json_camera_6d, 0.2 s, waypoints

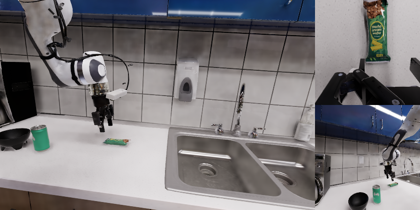R -244 110 739, 10 97 24, -19 26 -95, 71. Camera 382, 6 -97 -24
{"arm": {"position": [-0.244, 0.110, 0.739], "rotation": [0.976, -0.052, -0.213, -0.193, 0.257, -0.947], "gripper": 0.071}}

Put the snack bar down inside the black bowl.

{"arm": {"position": [-0.216, 0.117, 0.750], "rotation": [0.986, -0.117, -0.118, -0.088, 0.233, -0.969], "gripper": 0.072}}
